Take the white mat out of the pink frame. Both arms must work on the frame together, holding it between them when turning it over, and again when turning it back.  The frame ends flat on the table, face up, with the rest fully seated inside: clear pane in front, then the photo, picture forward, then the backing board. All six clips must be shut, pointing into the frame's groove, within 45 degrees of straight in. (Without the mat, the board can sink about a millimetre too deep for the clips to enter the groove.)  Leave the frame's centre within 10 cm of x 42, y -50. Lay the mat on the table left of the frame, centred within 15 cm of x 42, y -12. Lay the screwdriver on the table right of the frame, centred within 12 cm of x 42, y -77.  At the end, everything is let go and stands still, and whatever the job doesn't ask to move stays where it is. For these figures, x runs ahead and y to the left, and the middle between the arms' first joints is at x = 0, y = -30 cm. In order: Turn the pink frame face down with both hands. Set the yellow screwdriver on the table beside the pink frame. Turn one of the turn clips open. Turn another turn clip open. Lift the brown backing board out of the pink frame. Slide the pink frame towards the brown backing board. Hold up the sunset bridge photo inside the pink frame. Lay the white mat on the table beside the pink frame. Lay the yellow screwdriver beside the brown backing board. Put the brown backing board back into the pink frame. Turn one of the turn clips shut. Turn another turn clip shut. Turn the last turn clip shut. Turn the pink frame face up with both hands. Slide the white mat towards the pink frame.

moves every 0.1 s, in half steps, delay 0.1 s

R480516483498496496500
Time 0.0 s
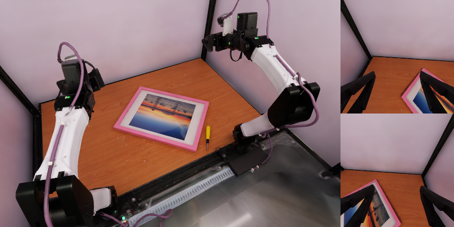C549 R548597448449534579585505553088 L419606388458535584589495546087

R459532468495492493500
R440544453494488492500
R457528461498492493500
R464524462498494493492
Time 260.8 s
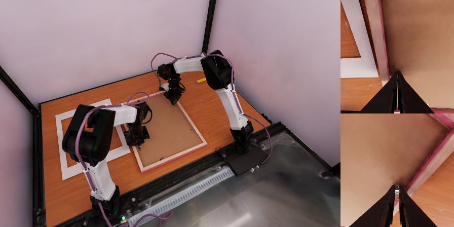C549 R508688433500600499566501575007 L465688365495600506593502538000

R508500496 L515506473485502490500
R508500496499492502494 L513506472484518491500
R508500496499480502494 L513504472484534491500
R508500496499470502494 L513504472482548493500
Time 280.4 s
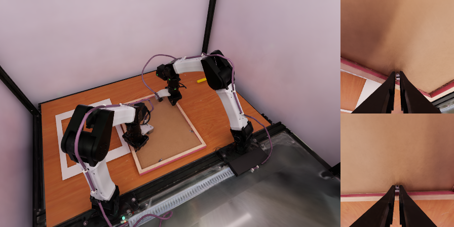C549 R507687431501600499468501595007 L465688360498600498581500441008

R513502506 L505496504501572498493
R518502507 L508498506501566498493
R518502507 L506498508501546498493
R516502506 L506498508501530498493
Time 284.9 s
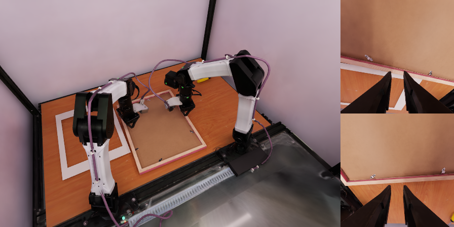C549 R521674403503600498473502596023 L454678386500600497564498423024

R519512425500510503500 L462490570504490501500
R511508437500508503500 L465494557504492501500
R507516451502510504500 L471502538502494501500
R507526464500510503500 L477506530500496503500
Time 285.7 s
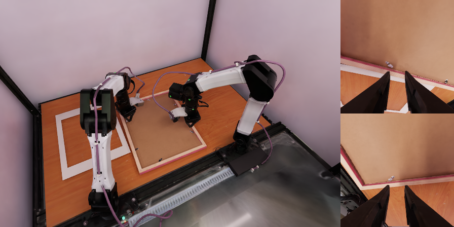C549 R527678388503600498478502598028 L448681399500600496569497428028

R494518482502504507500 L484498523504496501500
R495518481500504506500 L484498523504496501500
R497518482 L484500523504496501500
R497518485 L483500520
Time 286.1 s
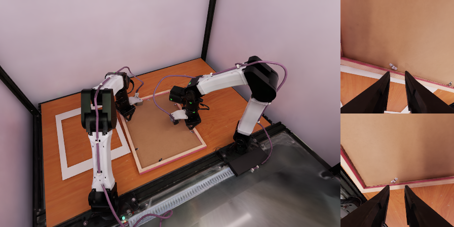C549 R527680386502600499479501598028 L447682401500600496570497428028

R496514486 L487496515
R494510492 L488494511
R492508494 L489490509
R494508495 L489490509
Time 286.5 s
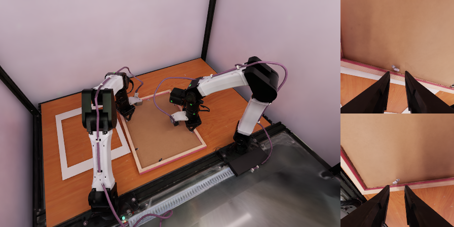C549 R528681385502600499480501598028 L446683402500600496570497429028

R495508493 L489490509
R495506493 L489490509
R497504495 L492492509
R497502497 L496494507
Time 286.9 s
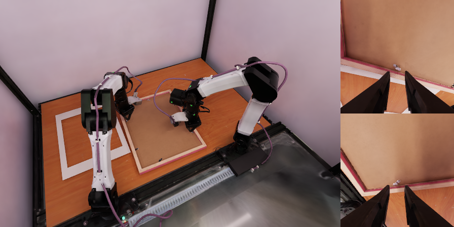C549 R527681385501600499480501598028 L445683403500600497571498430028

L500496503
hold
hold
hold
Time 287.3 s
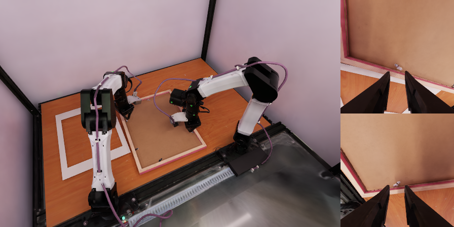C549 R527682384500600499480501598028 L445682403500600497571498430028

hold
R504510501 L502508504
R506518502 L503518505
R506524505 L502524507
R505524507 L503528505
R501518508 L503530503
R500520506 L504536498
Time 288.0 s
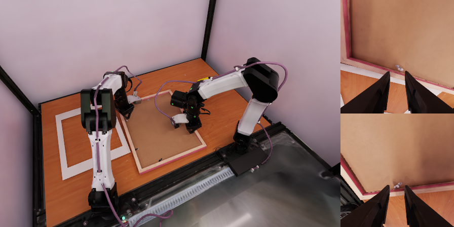C549 R528684384500600499480501598028 L445683404500600499571499430028

R500522506 L504540495
R502526504 L504542493
R502524504 L504540493
R502520504 L504534493
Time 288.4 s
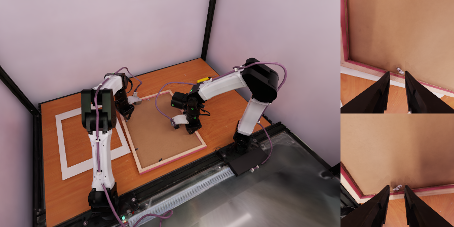C549 R528686384499600499480500598028 L445685405500600499571499430028

R500514506 L504528493
R502512504 L504524493
R505510504 L502524491
R505510504 L502524491
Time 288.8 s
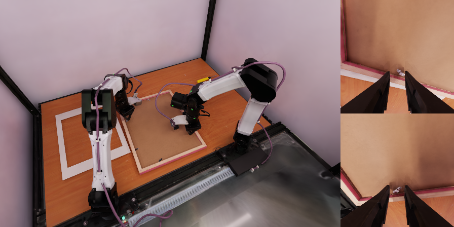C549 R527687384498600500480500598028 L445686405500600499571500430028

R505508504 L502522491
R503506503 L502518491
L499510492
L499506492
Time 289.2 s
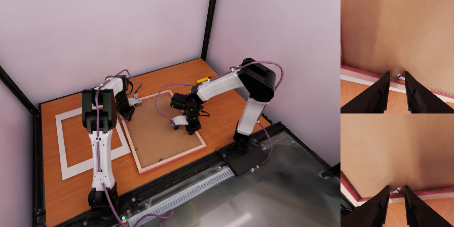C549 R528688384500600499480501598028 L445688405501600500571499430028

L496506492
R502502501501516498500 L496506492496484502500
R503502503501534498500 L496506492496468502500
R503502503501550498495 L496506492496454502494
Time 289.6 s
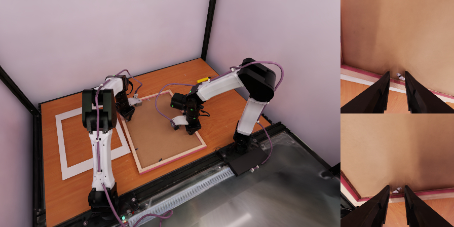C549 R528688384500600499481501598028 L445688405501600500573499431028

R503502503500560497495 L496506492496446502494
R506502502500564497492 L498506490496442502492
R507502501498566496495 L498506490496440502500
R507502501498568496493 L496506492497438500493
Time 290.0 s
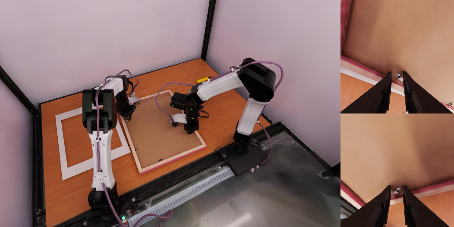C549 R527688385499600499504501600021 L445688405500600500586500449021

R507502498498570496495 L496504492497438500500
R507502498498570496493 L496504492497438500493
R508502496498570496495 L497504495497438500500
R508502496498552496500 L497504495497454500500
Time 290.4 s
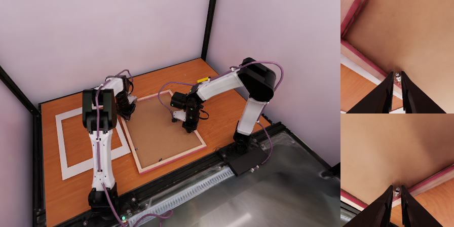C549 R527688386498600500533501594014 L445688405500600499597500475013

R508502496498536496500 L497504495497470500500
R508502494498520496488 L495504496497482500489
R508502494498514496488 L497504497497490500489
R506502492497510497493 L498504496497494500494
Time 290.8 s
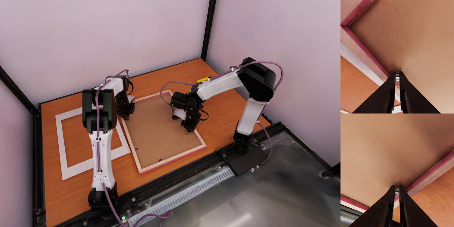C549 R527688386498600500547500588008 L445688405499600499599501489007

R508502494497508497493 L500504497498496499494
R508502494497506497493 L500504497498496499494
R506502492497490497493 L500504497498514499494
R505500494497474497493 L500502497498530499494
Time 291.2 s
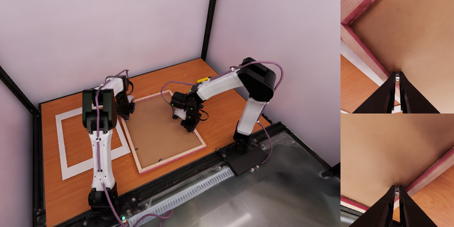C549 R527688386498600500550500587008 L445688405499600499600501491007

R504500495498460499493 L498502496497546500494
R504500495498450499493 L497502497497558500494
R504500495498444499493 L497502497497564500494
R505500497498442499493 L497502497497566500494
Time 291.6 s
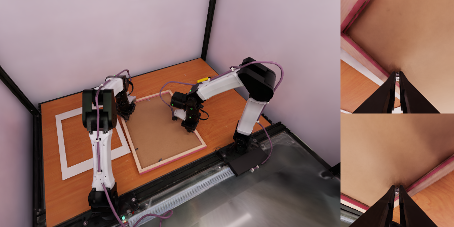C549 R527688386498600500539501592008 L445688405499600499597500475007

R504500498500440497493 L497502497497568500494
R506500500500438497493 L497502497497568500494
R506500500500436497493 L497502497497568500494
R507500501501438498493 L497502497497570500494
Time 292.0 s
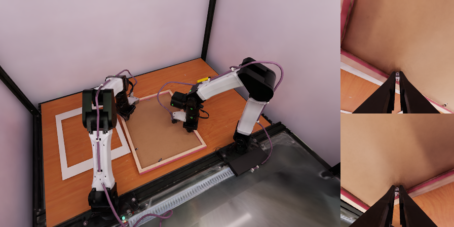C549 R527688386498600499517501599008 L445688405499600499587500451007

R506500500501440498493 L497502497497570500494
R506500500501440498493 L497502497497568500494
R504500501501440498493 L497502497497568500494
R506500502501440498493 L497502500498568499494
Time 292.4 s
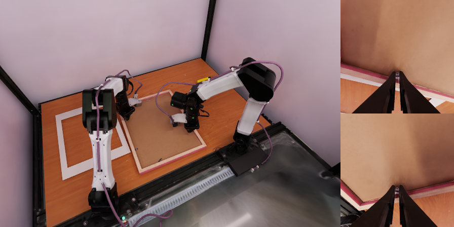C549 R527688386498600499493501600008 L445688404499600499570500428007

R506500502501454498493 L497502500498552499494
R506500502501466498493 L496502499499538502494
R506500502501478498493 L497502497499524502494
R506500502501486498493 L496502499500516500494
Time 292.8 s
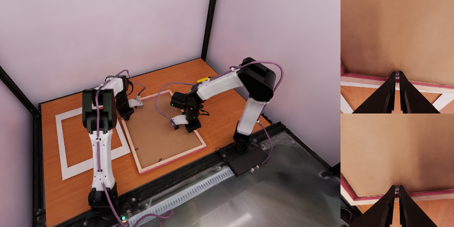C549 R527688385499600499475501597008 L445688404499600499554499416007

R506500502503488497493 L497502497498512499494
R506500502503490497493 L498502499498510499494
R506500502503492497493 L496502499500508500494
R506500502501492498493 L496502499500508500494
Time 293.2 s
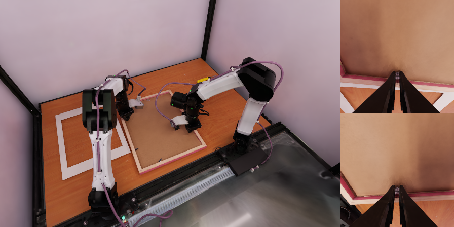C549 R527688385499600499473501596008 L445688404499600499552499414007

R504500501501494498493 L496502499500508500494
R504500501501494498514 L496502499500508500514
R506500502501494498505 L496502499500506500506
R506500502
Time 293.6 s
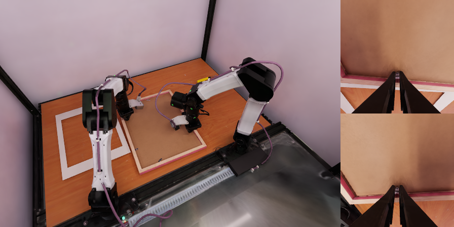C549 R527688385499600498472502596012 L445688404500600498550498414012

R503500505504496498500 L495502503
R503500505 L495502503
R502500504 L495502503
R502500504 L497502503
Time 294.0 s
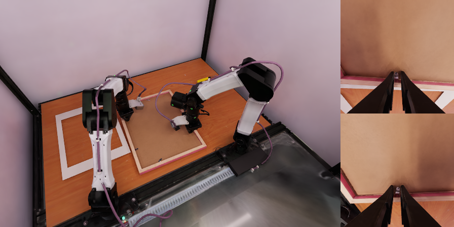C549 R527688385499600498471502596013 L445688404500600498549498413013

R503474503 L497474503
R503446503 L497448503
R479424525503516505500 L517426480502486501500
R450406547505530512500 L538408458503470500500
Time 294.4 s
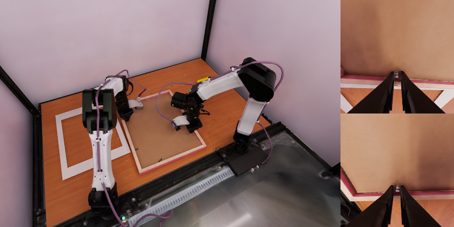C549 R529686385501600498470502595013 L445688403499600496549497413013

R423420566506540518500 L556414440506460500500
R420446571505546519500 L566416428506454500500
R433476558500542513500 L571424440511458499500
R434486557500542513506 L571438453516458500506
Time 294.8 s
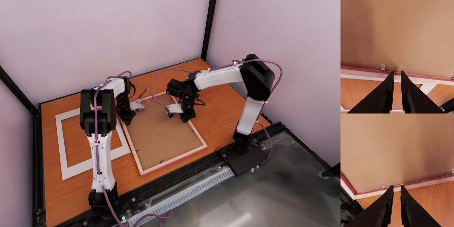C549 R520677394495600502484497599013 L449683393498600491562494422013

R420480564503542518506 L567448454517456499506
R416474566506542521500 L563452462520456498500
R412474570505544522500 L567450467523456498500
R408476572506544524500 L570450467525454498500
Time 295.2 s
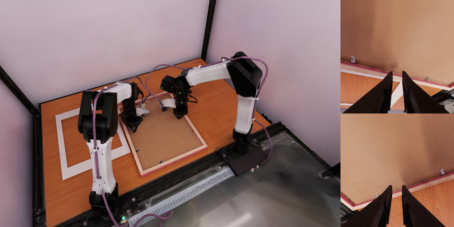C549 R513678402495600502502498600018 L458683381497599488575494434018

R408476572506542524500 L568452468524456496500
R407474573508544525506 L570454467523456498506
R407472576507544526506 L570456467522454495506
R409470575508544525500 L567460467521456497500
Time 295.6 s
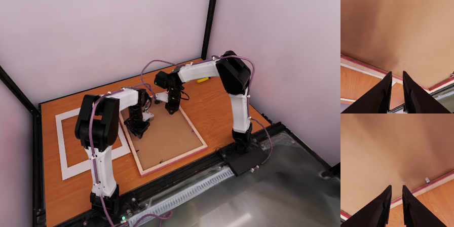C549 R503679411491599505519497598021 L466682371496599489585498448021

R409472578509544526500 L569460461519454495500
R409472578508546525500 L572460461521454494500
R411472574508544525500 L568462463521454494500
R410470579508544525506 L570462460519454493506
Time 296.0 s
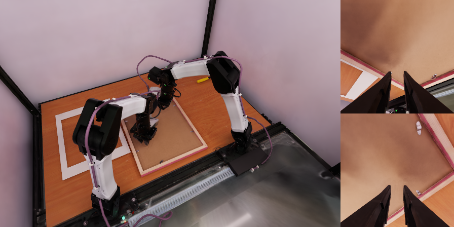C549 R492679420485599509537497593023 L474681362495599490593501463023

R416470578509544523506 L569464461519454493506
R421468575508542522500 L568466463518454491500
R444470555507534516500 L553466477518464491500
R456478544506530515500 L546474486516468490500
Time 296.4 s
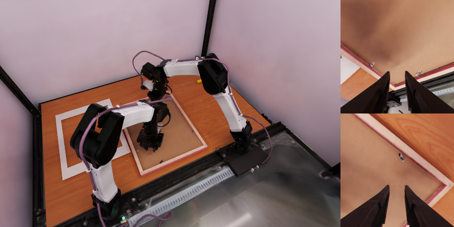C549 R481679430480597514552498585028 L482681353494599492598504479029

R464484537505528512500 L542482491516472490500
R459486539506526515500 L540488489515474489500
R461488538507522514500 L543486492515478489500
R463484534507520514500 L540480499516482487500
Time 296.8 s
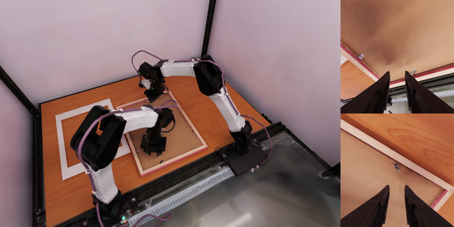C549 R478682433480597516560499580028 L485683348493599492599506491029

R462476536508518515500 L539478504516484487500
R462472536508518515500 L537478502516486487500
R463472534508516515500 L536478501516488487500
R465474533508516515500 L536476501515488489500
